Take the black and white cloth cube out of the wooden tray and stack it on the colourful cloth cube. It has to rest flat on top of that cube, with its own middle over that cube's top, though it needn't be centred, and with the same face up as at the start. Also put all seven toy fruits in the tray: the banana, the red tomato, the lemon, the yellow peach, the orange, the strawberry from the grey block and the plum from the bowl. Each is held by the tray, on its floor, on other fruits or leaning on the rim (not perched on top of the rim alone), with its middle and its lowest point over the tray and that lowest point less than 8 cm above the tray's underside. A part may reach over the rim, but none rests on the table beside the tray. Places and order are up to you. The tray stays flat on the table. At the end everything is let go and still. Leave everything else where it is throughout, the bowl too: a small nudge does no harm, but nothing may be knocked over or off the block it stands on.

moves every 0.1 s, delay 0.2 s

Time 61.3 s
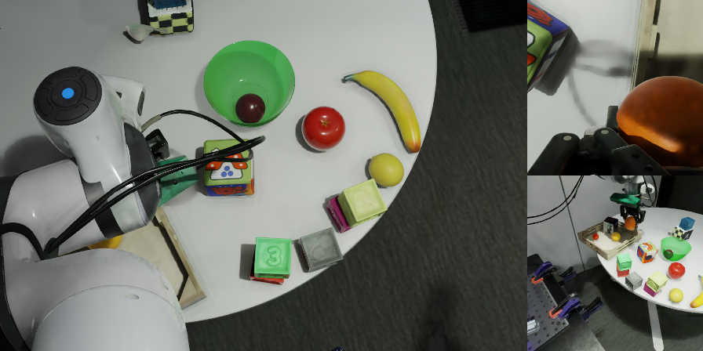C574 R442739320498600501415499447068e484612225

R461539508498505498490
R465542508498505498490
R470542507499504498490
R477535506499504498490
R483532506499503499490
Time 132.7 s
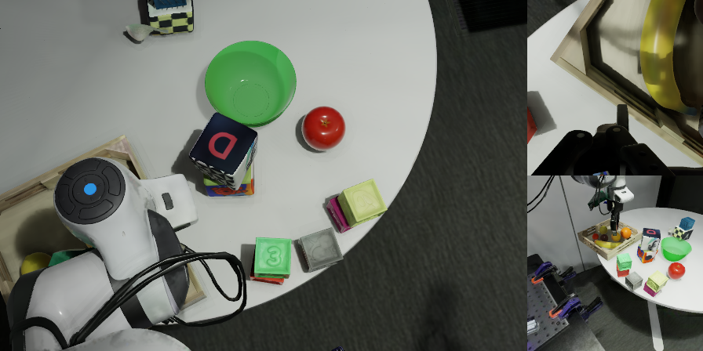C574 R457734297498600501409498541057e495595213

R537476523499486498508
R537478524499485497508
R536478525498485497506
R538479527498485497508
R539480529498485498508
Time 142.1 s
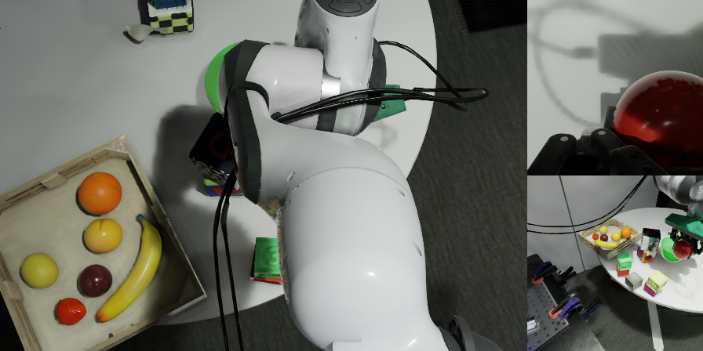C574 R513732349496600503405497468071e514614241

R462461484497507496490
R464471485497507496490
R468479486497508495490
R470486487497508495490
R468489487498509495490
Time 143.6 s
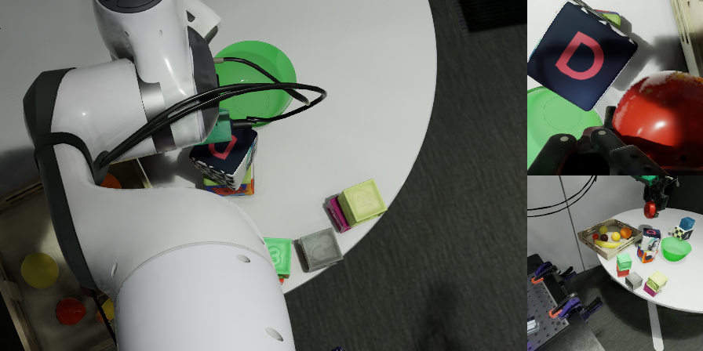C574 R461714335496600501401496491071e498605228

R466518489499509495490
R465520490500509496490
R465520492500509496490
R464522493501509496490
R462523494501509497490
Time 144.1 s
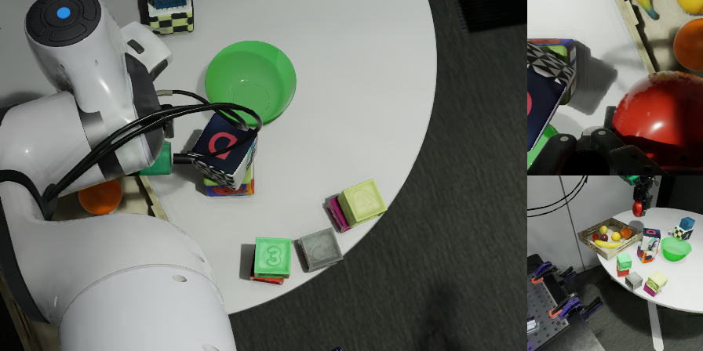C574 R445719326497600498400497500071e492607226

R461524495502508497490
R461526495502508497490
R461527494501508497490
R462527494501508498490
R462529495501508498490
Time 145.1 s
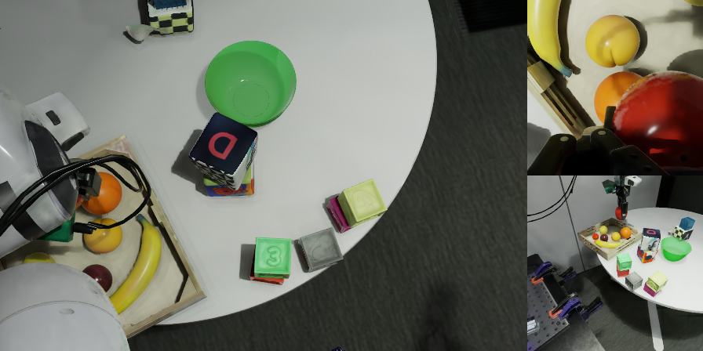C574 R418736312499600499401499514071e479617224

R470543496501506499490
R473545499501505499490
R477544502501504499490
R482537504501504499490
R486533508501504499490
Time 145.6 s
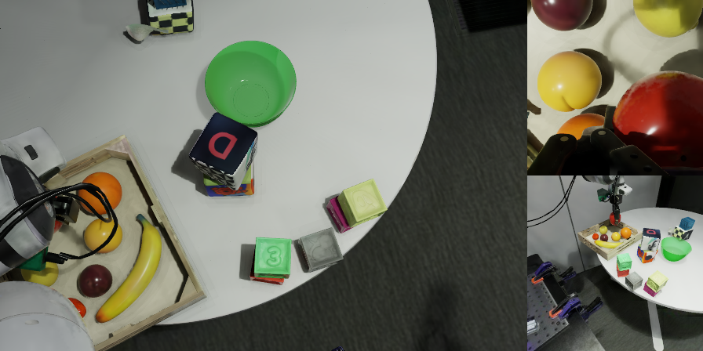C574 R410748307499600499401499517071e474624224

R488528510501503499490
R490525511501503500490
R491523510501503500490
R492521509
R493520508
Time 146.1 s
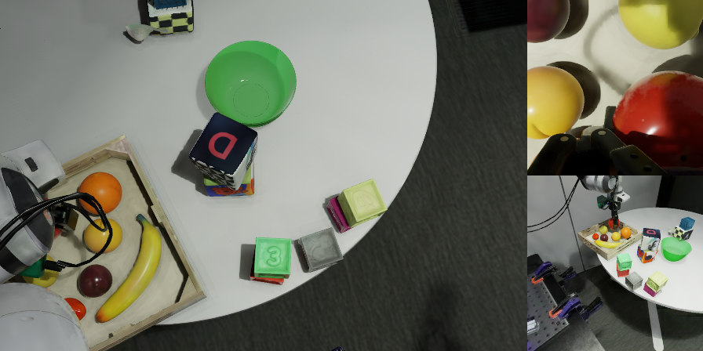C574 R408756307500600499402500518071e471630226

R494519508
R494517507
R495512507
R496507506
R495505506501502500517
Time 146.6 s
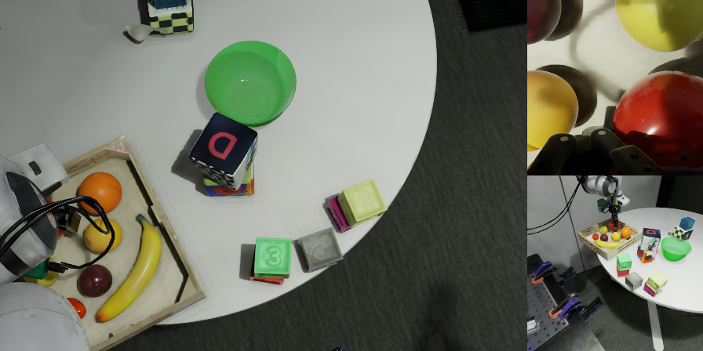C574 R407760307500600499402500518071e470633226

R496505506501502500517
R496505505500502500517
R496505505500502499512
R496505505
R497505505
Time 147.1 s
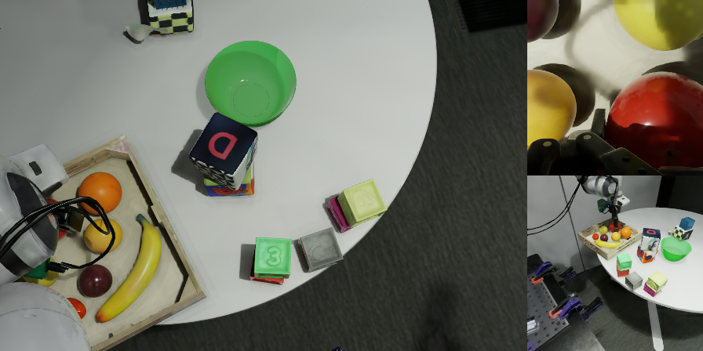C574 R407760308499600500402500518088e470634227

R498506504
R499506503
R500505502
R501502501
R502500501
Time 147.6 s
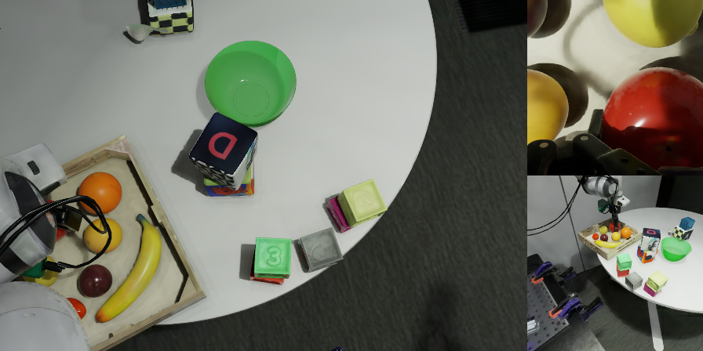C574 R406762308500600500402500520088e470635227

R502498501
R502498500
R501498499
R501499499
hold
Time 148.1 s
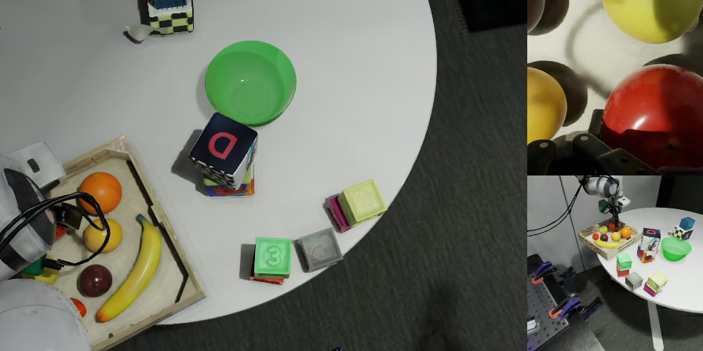C574 R406762309500600500402500520088e470636227

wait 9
R502488498
R503477496
R502459497
R502445498
R503436497
R505433497
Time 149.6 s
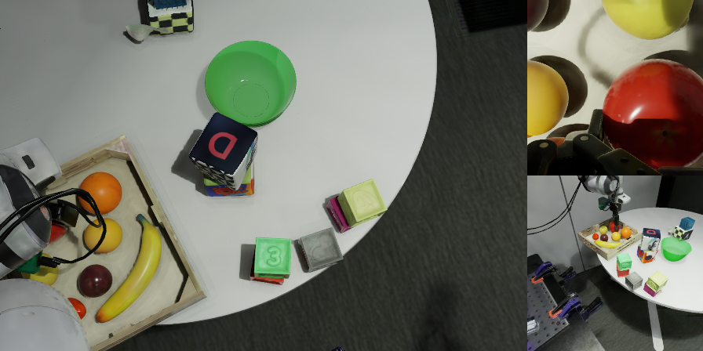C574 R405754310500600500402500520088e471632226

R507436496
R508441496
R508461495
R508480495
R507495496
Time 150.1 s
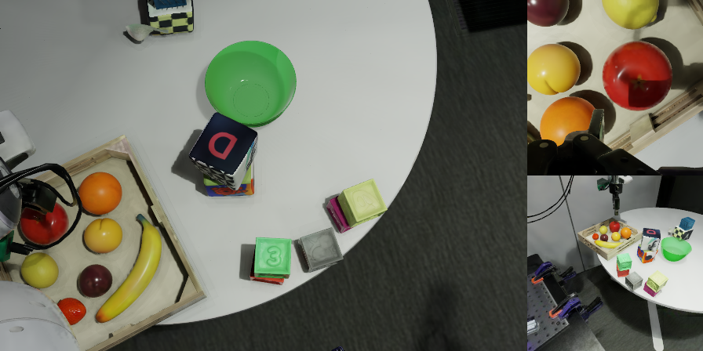C574 R405729310499600499402499520088e474621223

R507502497
R505503499
R504501500
R502499500
hold
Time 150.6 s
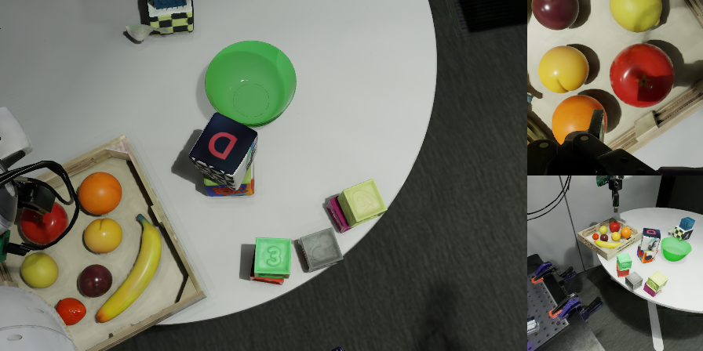C574 R406729309500600499402501520088e475618222

hold
hold
hold
hold
hold
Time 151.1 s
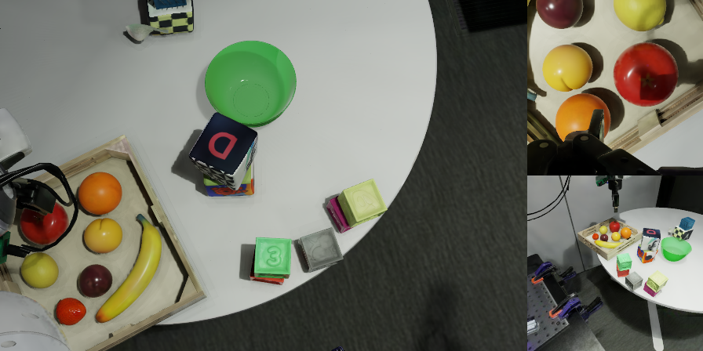C574 R407729309501600499402501520088e475618221

R498501501
R498501500
R499501500
hold
hold
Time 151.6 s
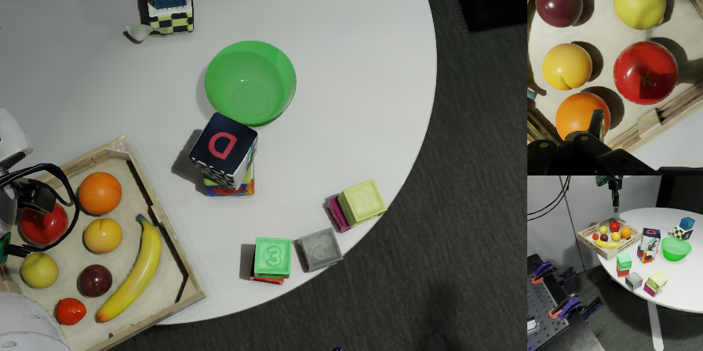C574 R407729309501600500402501520088e475618221

hold
hold
hold
hold
hold
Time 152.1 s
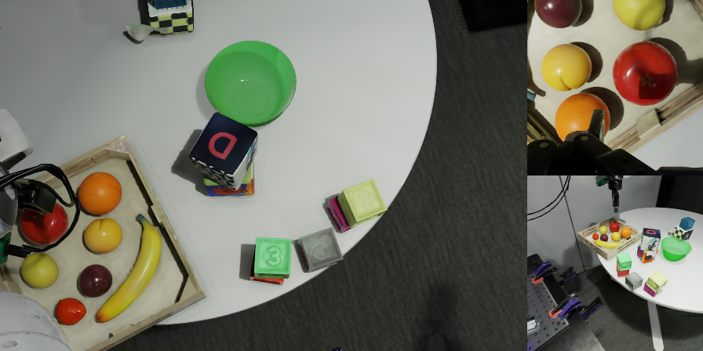C574 R407729309501600500402501520088e475618221

hold
hold
hold
hold
hold
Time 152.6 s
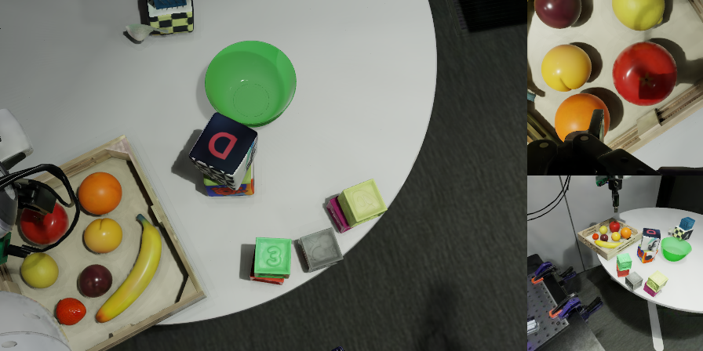C574 R407729309500600500402501520088e475618221

done
